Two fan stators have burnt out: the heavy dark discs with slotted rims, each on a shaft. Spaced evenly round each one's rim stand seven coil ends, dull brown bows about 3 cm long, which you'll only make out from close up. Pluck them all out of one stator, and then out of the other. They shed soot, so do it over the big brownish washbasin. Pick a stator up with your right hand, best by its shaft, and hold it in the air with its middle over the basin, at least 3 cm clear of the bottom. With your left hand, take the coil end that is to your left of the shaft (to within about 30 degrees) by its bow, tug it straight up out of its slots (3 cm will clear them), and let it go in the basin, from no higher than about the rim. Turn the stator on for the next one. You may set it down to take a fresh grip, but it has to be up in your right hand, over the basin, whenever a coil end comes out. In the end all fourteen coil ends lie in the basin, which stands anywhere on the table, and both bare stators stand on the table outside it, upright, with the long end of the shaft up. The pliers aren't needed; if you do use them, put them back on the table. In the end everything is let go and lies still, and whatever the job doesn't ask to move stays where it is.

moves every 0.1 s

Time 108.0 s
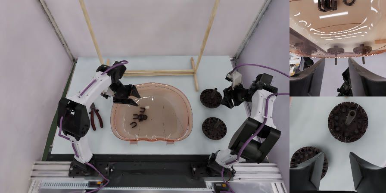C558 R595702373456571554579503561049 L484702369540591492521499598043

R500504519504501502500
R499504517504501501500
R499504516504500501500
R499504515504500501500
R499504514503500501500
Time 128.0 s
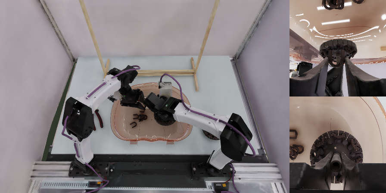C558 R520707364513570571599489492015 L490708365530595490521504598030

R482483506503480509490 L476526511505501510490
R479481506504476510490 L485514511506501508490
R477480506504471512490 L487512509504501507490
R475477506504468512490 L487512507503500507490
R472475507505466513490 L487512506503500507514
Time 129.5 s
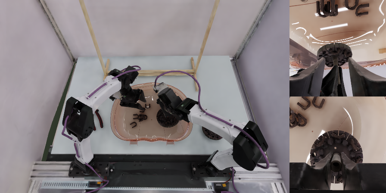C558 R520709362476578558586489550015 L491709367528596496522498597043

R469468510509492519490 L517493494496498496500
R471472510508493517490 L517493494495498497500
R473479510506495514490 L514494494495498497500
R477485509505496511490 L512495496496498497500
R482489508504497509490 L509499496495498498500
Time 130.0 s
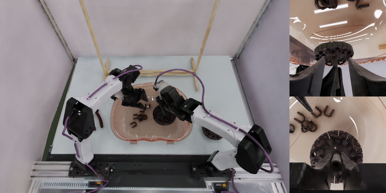C558 R515704363465572559584496554015 L493707366530595496522497598043

R486490509504499507490 L508500496496499499500
R488491508504500506490 L508500496496499499500
R492493508503500504490 L508500496496499499500
R494495506503501503490 L507501496496499499500
R495496506502501502490 L505501497497499499500
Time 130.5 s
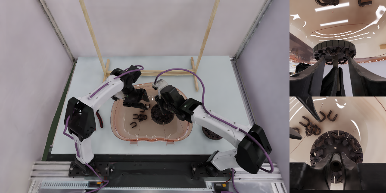C558 R513703363462570560583498555015 L495707365531595493522500598043

R495496506502501502490 L502501499
R495495506502501502490
R495496506502501502490
R495496506502501502490
R495496506502500502490
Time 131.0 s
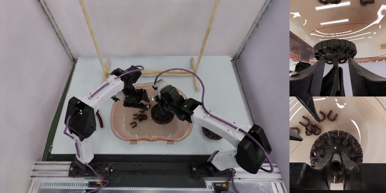C558 R513703363462571560583498555015 L495707365532595492521501598043

R495495506502500502490
R495493505503500503490
R495492505503500503490
R496491505503500503490
R496491505503500503490
R495491505503500503490 L506507497500500501500
R496491505503500503490 L511512494499499501500
R495491505503500503490 L511513494
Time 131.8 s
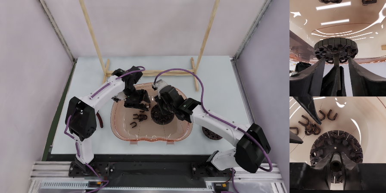C558 R513704363462571559583498555015 L497707364531595491521502598043

R496492505503500503490 L511515494
R496493504503500503490 L509516495498498501500
R497494504503500503490 L508517495
R497495504502500502490 L508516495
R497495504502500502490 L505514495
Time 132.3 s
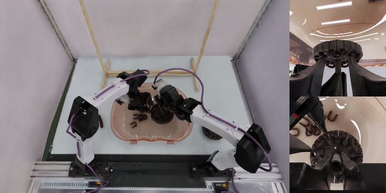C558 R513703364462571560583498555015 L501711362531595490521503598043

R497495504502500502490 L503513497
R496495503502500502490 L501514498
R496495503503500502490 L501515498
R496495503502500502490 L501515497
R496495503502500502490 L501513497
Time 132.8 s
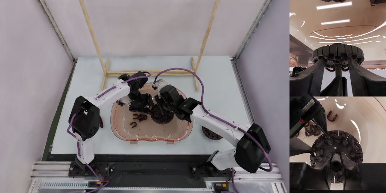C558 R513703364462571560583498555015 L502714362531595490520503598043

R496495503502500502490 L500510497
R496495503502500502490 L500508498
R496495503502500502490 L499507498
R497496503502500502490 L499507498
R497496503502500502490 L499507497
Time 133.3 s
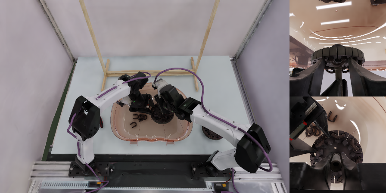C558 R513703364462570560583498555015 L502715362531594491520503598043

R497496503 L499506498
R497496503502500502490 L499504498
R497496503502500502490 L499504499
R497496503502500502490 L498503499
R496495504503500503490 L498502500
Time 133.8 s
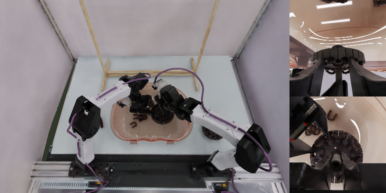C558 R513703364462571559583498555015 L502715361532594490520504598043

R496495504503500503490 L498502500
R495495505503500503490 L498501500
R495495504503500503490 L498501500
R495495504503500503490
R496495505503500503490
R496495505503500503490
R496495505503500503490
R495495504503500503490
R495495504503500503490
R495494504503500503490 L499501500500500501460
R496494505503500503490 L499501500500500501460
R495494505503500503490 L498500500500500501470
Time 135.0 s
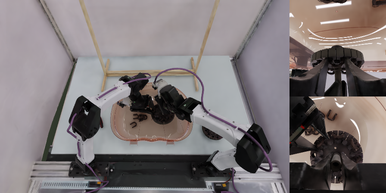C558 R513703364463571559584498555015 L503716362532594491519503598030

R495494505503500503490 L499500499499500501471
R495494504503500503490 L499500499499500501471
R494497507503500503490 L498492500
R492500510503500503490 L498483500
R491503512503500503490 L498475501
R490507514503500502490 L499469501
R493509512 L502467501499501497490
R495511510 L505464498498501495490
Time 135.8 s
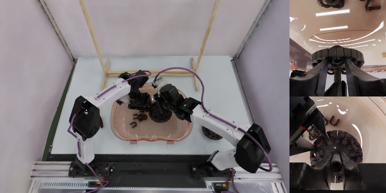C558 R511701365459567561584501555015 L499712363524597493518503598030

R498514508 L509468496498502492490
R500516507500500496490 L512471494497502491490
R502518506499500495490 L514473494497502489490
R502518506499500495490 L514473494497502489490
R502518506499500495490 L514474494497502489490
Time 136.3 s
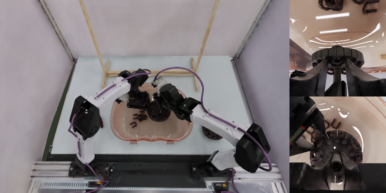C558 R509701366457566562584503555015 L497712364521598493517503598030

R503516505499500495490 L515473493497502488490
R505514503499500495490 L516472492497502488490
R507513501499500494490 L519472491497503487490
R508514499498501494490 L520474489497503487490
R508516498497501494490 L521477488496503486490
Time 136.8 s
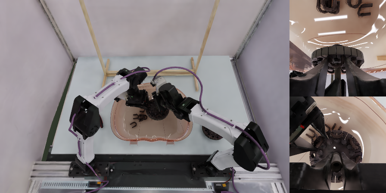C558 R509702368458565563583501556015 L498708366523597494516502599030

R509517496496501494490 L521479486496504486490
R504501496 L508497491497502494490
R493477495502493506490 L479518506499498505490
R482463499506486511490 L461529515501497511490
R479461500506482512490 L453530519502497513490
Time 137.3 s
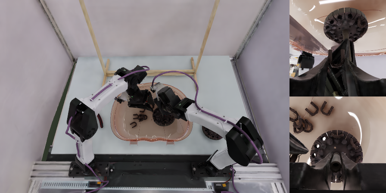C558 R514714365466577555581494558015 L501702360534593487522506597030

R478460499506479512490 L450532519504497512490
R479460498505477511490 L450535516505498512490
R478459497505477511490 L452538512505499512490
R477458495504473511490 L465530514506499511490
R476457493503470510490 L476522515507500509490
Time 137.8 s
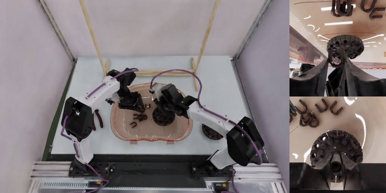C558 R513712365455577545567496574015 L488709362529595486520508598030

R476458491502467510490 L484516514507500508490
R475461488501465509490 L485515512506499508490
R475466485499463508490 L485515511505498508514
R476472482497462507490 L484515510505498508514
R477478480495463507490 L492507506504498505513
